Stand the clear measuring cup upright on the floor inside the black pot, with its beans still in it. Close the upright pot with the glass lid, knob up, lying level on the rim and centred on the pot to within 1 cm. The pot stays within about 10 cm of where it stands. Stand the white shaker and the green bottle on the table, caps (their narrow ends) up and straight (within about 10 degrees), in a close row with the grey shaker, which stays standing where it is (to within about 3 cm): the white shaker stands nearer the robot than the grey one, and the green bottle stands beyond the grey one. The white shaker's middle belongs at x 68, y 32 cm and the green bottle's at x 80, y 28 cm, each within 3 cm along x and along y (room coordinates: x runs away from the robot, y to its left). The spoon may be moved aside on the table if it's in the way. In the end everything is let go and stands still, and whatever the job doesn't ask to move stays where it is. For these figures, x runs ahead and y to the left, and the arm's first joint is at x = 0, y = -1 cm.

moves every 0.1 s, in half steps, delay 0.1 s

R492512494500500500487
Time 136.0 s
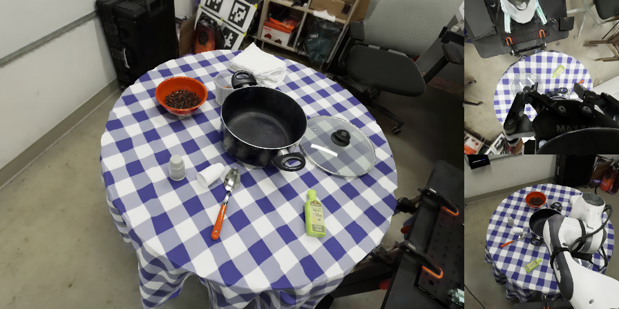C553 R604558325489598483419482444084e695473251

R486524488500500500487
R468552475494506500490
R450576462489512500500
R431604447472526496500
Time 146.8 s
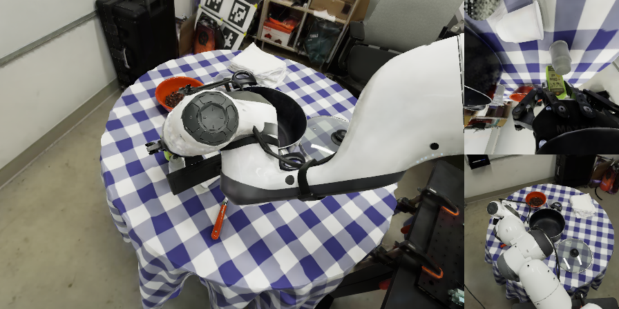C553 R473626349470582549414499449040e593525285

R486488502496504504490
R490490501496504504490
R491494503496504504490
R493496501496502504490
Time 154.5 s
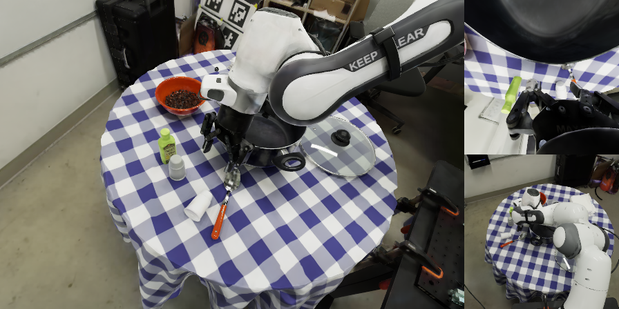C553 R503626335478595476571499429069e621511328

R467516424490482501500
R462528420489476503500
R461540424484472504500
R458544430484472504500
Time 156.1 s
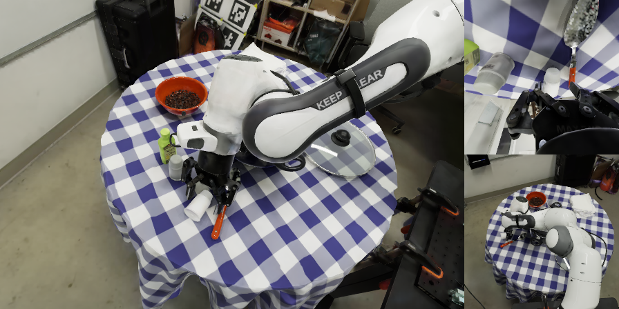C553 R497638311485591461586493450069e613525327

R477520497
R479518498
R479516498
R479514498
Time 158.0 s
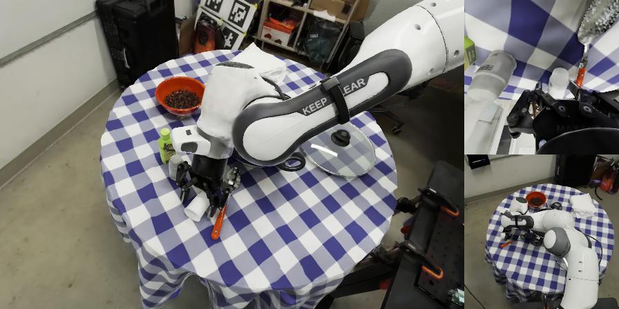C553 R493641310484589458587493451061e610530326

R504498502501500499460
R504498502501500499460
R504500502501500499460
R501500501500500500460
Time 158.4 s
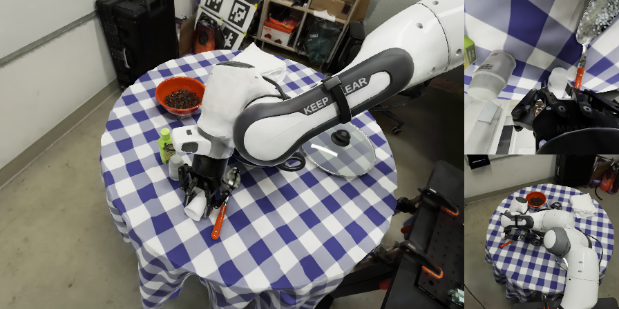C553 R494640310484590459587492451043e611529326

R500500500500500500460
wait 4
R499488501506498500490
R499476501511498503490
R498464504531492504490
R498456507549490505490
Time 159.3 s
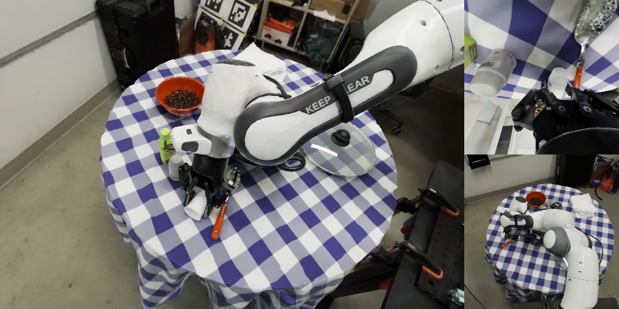C553 R494639310485590460587493452043e610527325

R495452513573484505490
R495448513592480504490
R492448521602476500490
R488450525606474498490
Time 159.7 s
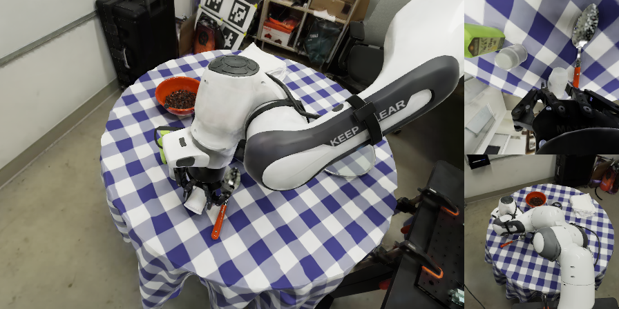C553 R494633312488599492592508461043e607515314

R485458534605474494490
R486470541605474488490
R485482545602476480490
R476490548602478477490
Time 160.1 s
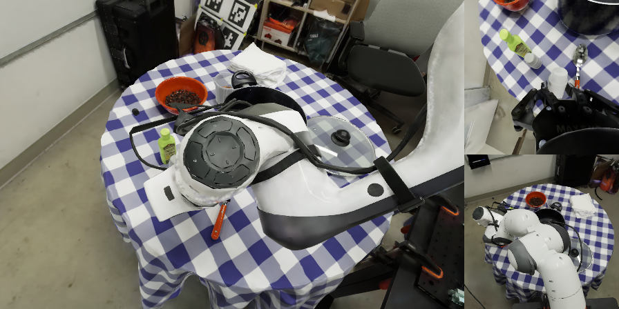C553 R493625317490590543597519482043e602507293

R466506540595482475490
R458528534588484474490
R458556523576488475490
R460574516566490479490
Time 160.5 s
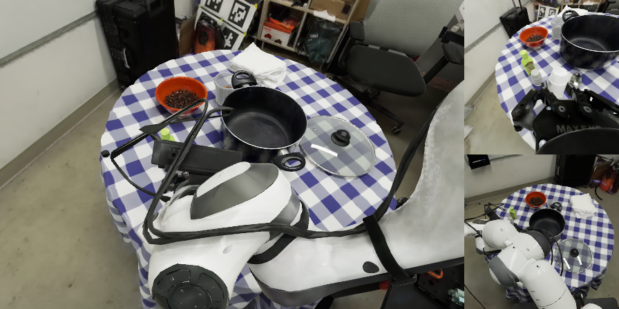C553 R493620324497561579600508497043e596514277

R464580509546492484490
R466578505531492489490
R470560504519494493490
R473544504511494497490
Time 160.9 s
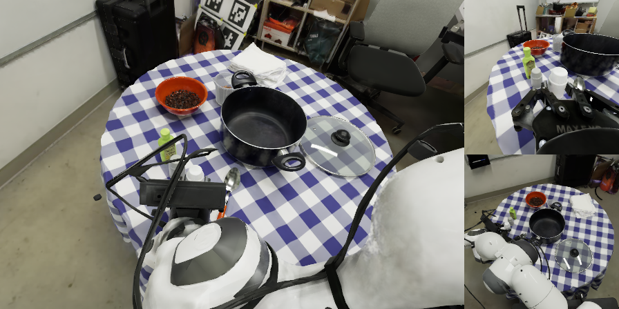C553 R492627325500542591600501500043e591529270

R477532502506494497490
R480530500506494497490
R486532497504494496490
R487536495503494497490
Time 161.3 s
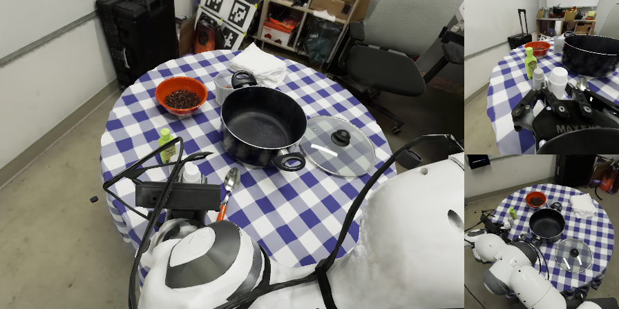C553 R490627326500540592600501500043e590533269

R492538494503494497490
R494532494
R499522496
R499508499
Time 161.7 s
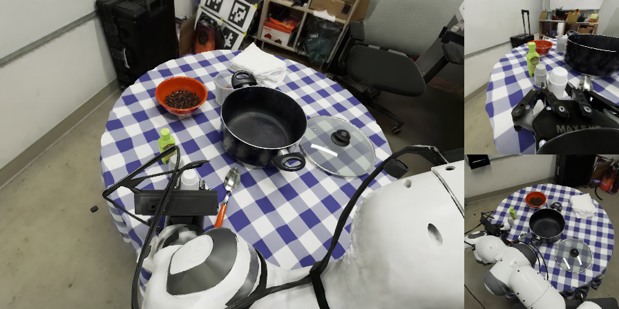C553 R489631326498538592600499503043e589537269

hold
R501494501
R503496503
R504498502
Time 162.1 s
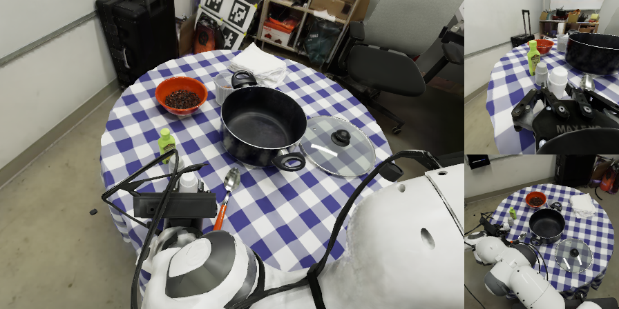C553 R488632325497538592600500503043e589538269

R506498500
R504498499
R504496499
R504496499
R504496499
R504496499
R504498499
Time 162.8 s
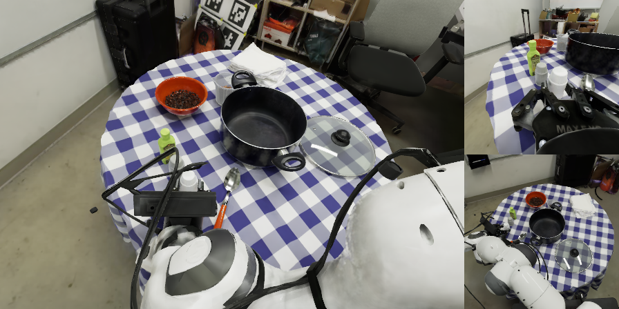C553 R488631325498539592600500503043e589538270

R504498499
R503500500
hold
hold
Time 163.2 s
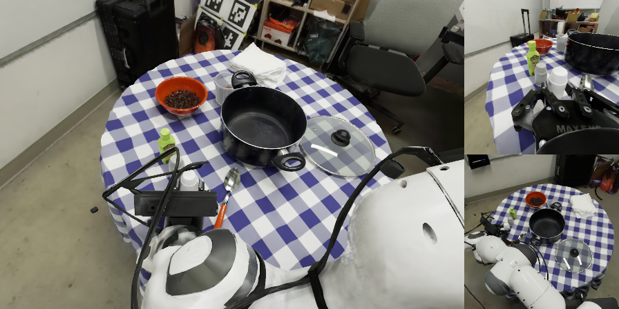C553 R488631325498539592600499503043e589537270

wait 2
R500508500
R500518500
R500524500
R497528500
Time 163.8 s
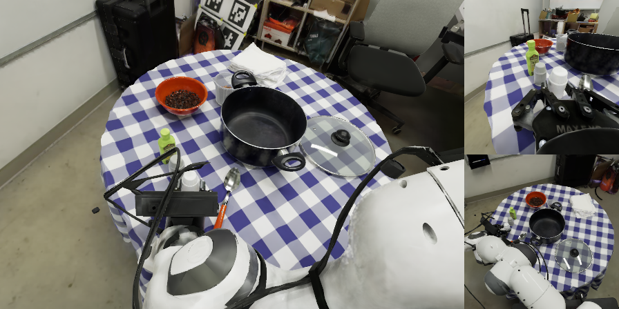C553 R489632326498539592600499503043e589537270

R494530500
R492532500
R492534500
R489534500
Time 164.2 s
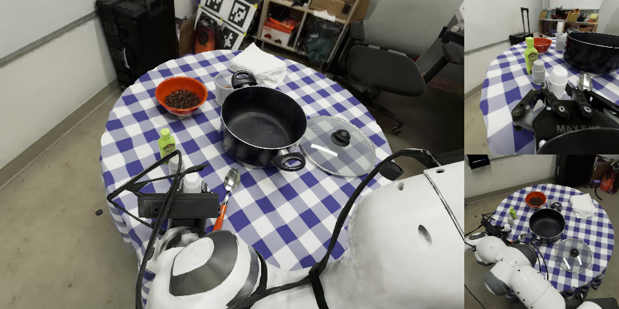C553 R490633326499539592600497503043e589538270

R486530500
R483524500
R482520498
R480518500500500506490
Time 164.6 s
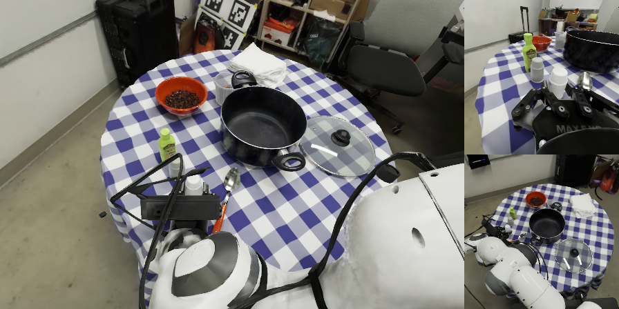C553 R491635326499539592600497502043e589539270

R480518500500500506490
R480516500
R483510500
R486502500
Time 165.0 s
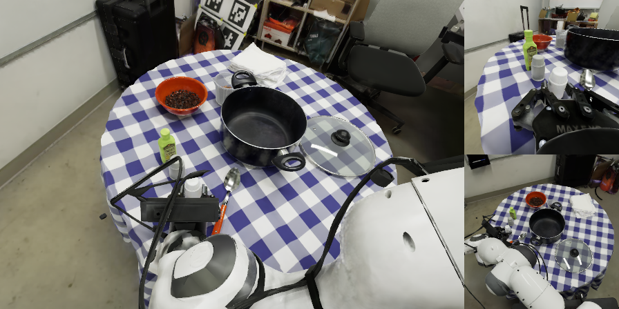C553 R490638325499539592600498502043e589541270

R492498500
hold
hold
hold
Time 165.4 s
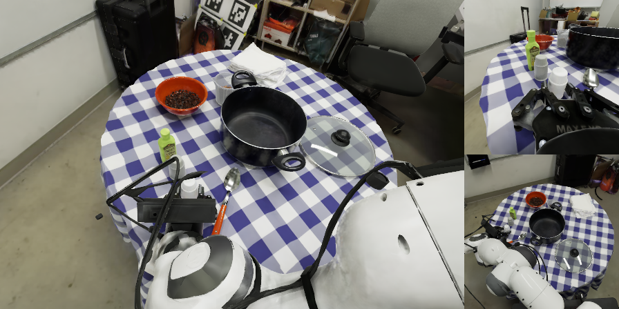C553 R488638325498539592600500503043e589543270

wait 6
R504500499
R504500499499500499540
R504498499499500499540
R504498499499500499540
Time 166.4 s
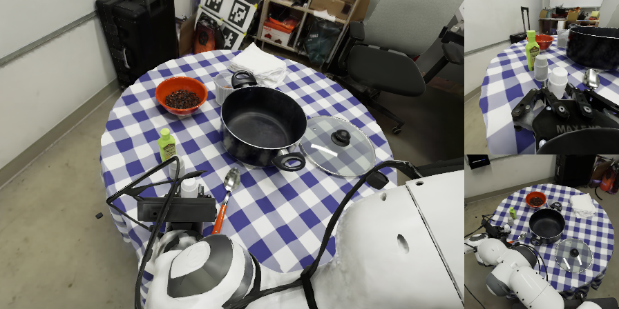C553 R488638326498539592600500502047e589543270

R503496500500500500531
R503488489500500500522
R503480475499500501513
R511452462493506510500
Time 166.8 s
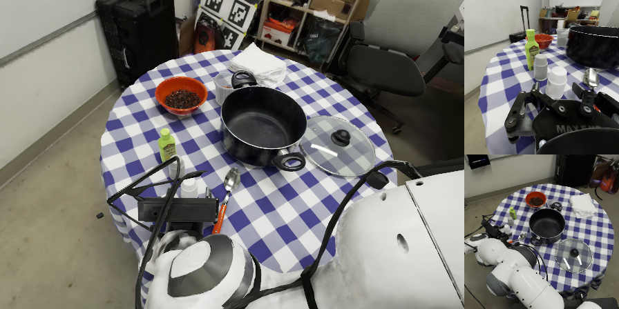C553 R488638325498539592600500502080e589542269

R522424454487512518500
R538398467474524536500
R553382480461534551500
R565386502450546561500
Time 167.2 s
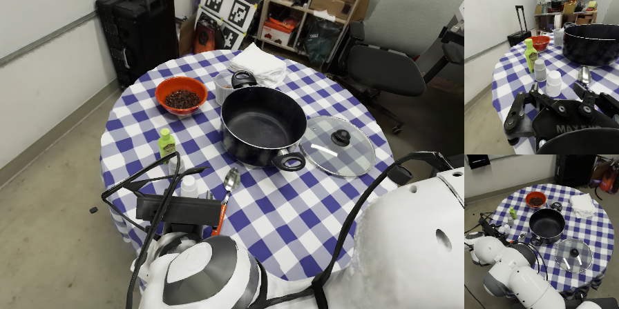C553 R489630320499545589599511496082e590533269

R576396516446554565500
R583412526443562565500
R586426529443566562500
R587440530445572558500
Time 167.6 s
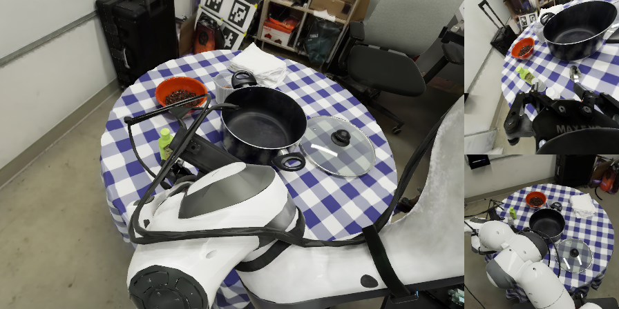C553 R496615324503567574586536463082e598511277

R587448530446574554500
R586458532449580548500
R584466533452582543500
R583476535454586536500
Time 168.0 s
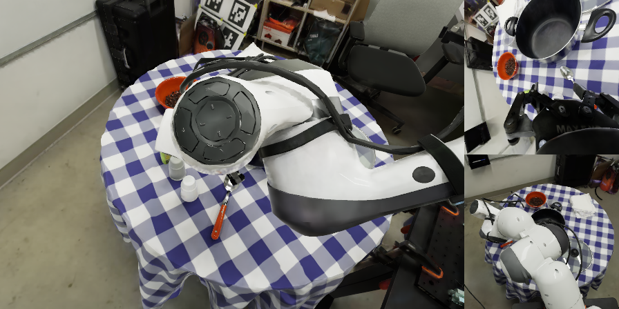C553 R507608332507586550552540424082e608496287

R580482537453588531500
R578490539454590524500
R577496540454590519500
R574500540456592512500
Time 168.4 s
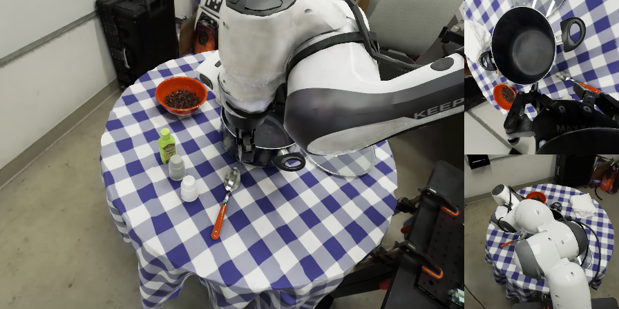C553 R518605340510597523505523403082e616490295

R573504539455592505500
R576504536453592495500
R577504537455592488500
R575502544458582482500
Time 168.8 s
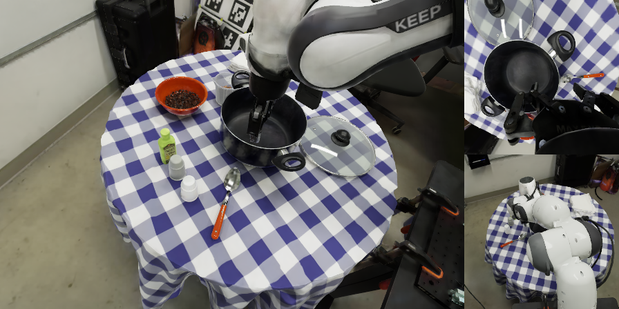C553 R530607349509599495457499410082e621490303

R571504554461574479500
R562512554469554482500
R555518552476538484500
R536524532485522487500
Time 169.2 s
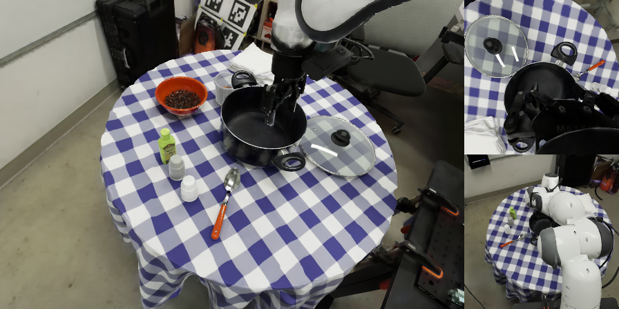C553 R543607359510596474427489432082e624491310

R518526516490510490500
R503518500493504493500
R495510491493502493500
R492502491494500494500
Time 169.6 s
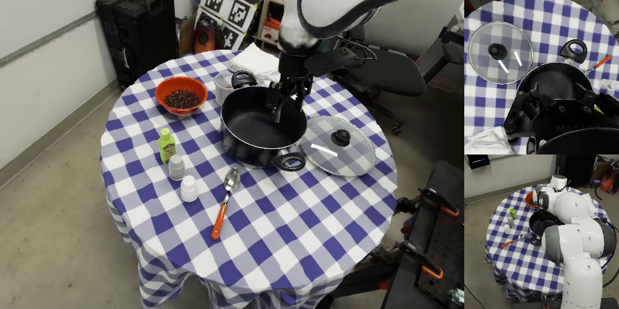C553 R548611363510595470422489438082e624493314

R492500494494500494500
R492498494496500496500
R493500493494500494500
R493500493496498496500
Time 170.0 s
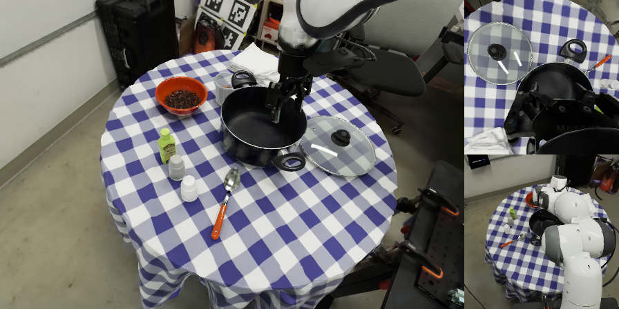C553 R548611363510595469422489439082e624494314

R493502496
R496502498
hold
hold
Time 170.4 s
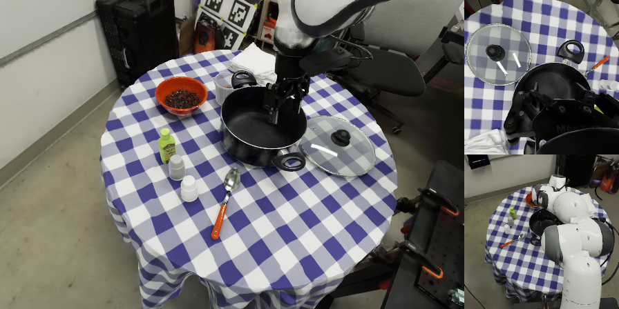C553 R547611362512594467422488439082e623495315

R504498502
R504498502
R504498502
R504498502
R504498502
R504498502
R503498500
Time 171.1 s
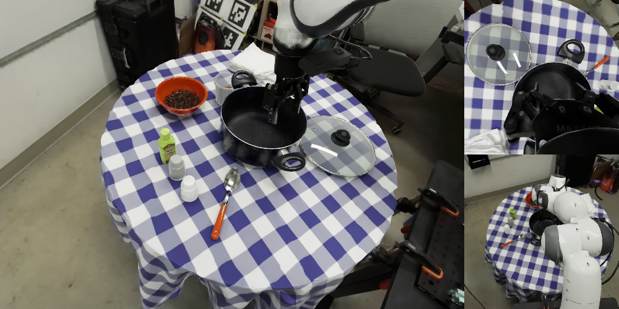C553 R547611362512594468422489438082e623496315

hold
hold
R503504500500502500460
R503512500500502500460
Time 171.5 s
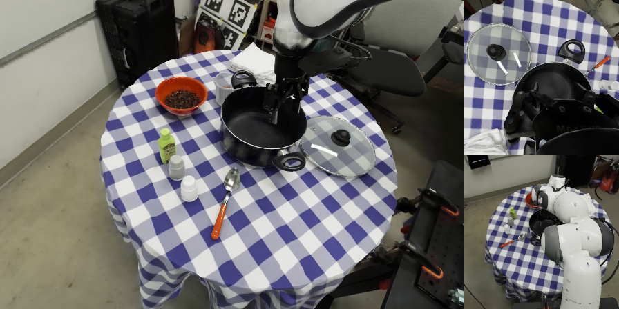C553 R547611362512594468422489438081e623496315

R503526497500500500460
R503540497500500500469
R503560494500500500479
R502574496501500501489
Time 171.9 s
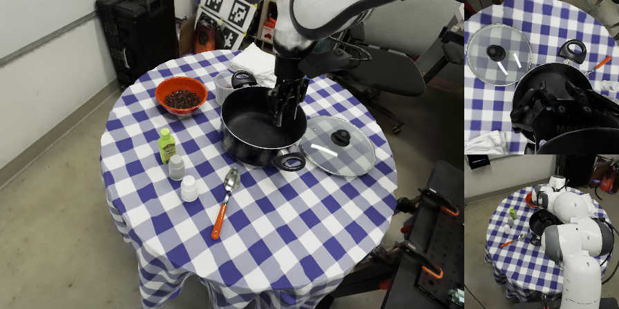C553 R547613362513594467422489439045e622496315

R500586494
R500592492
R502586484
R503580480
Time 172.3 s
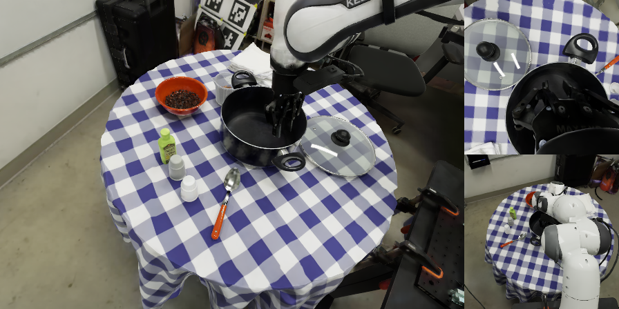C553 R548623360514593467421490439038e620500317

R506562472
R511548465
R515532455
R518520450
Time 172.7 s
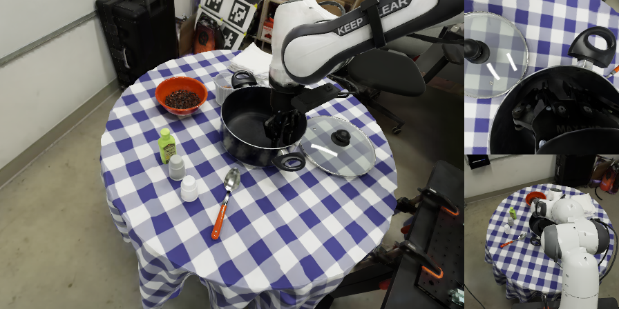C553 R550632356514593466422489439038e619501318

R517508457
R517498459
R518492464504502504500
R519494462
